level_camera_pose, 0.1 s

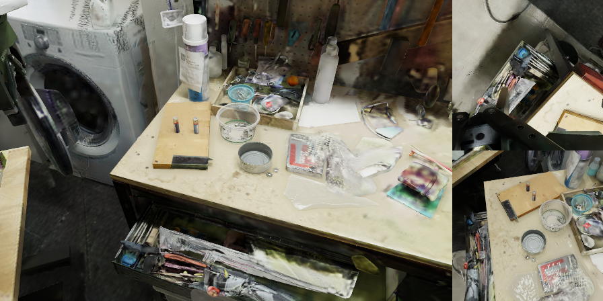R -343 348 469, 6 100 -5, -30 6 95, 88. Camera 617, 1 68 73, 100 -1 0
R414587367506600495470506595088

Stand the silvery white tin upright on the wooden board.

R439586372508600494476508597088
